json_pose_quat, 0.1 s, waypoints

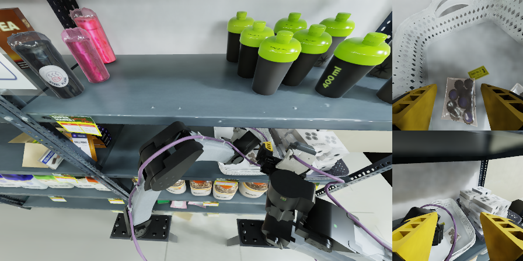R 188 -232 257, 93 -37 -4, -37 -93 -6, 69. L 347 -135 50, 74 -12 -66, -26 -96 -12, 72. Camera -56 12 625, 65 5 -76, 5 -100 -2
{"right": {"position": [0.188, -0.232, 0.257], "rotation": [0.111, 0.703, -0.156, 0.685], "gripper": 0.069}, "left": {"position": [0.347, -0.135, 0.050], "rotation": [0.000, 0.900, -0.146, 0.411], "gripper": 0.072}}

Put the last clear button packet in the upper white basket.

{"right": {"position": [0.187, -0.232, 0.257], "rotation": [0.109, 0.703, -0.156, 0.685], "gripper": 0.070}, "left": {"position": [0.350, -0.139, 0.057], "rotation": [0.004, 0.895, -0.138, 0.425], "gripper": 0.073}}
